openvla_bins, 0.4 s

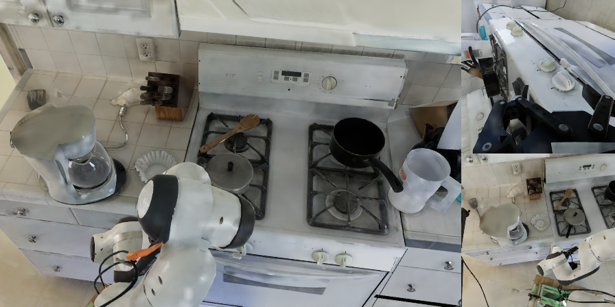R -85 291 1277, 82 10 56, -50 62 61, 87. Camera 1201, 1 -61 -79

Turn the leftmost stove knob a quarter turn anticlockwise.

128 128 128 128 128 128 255
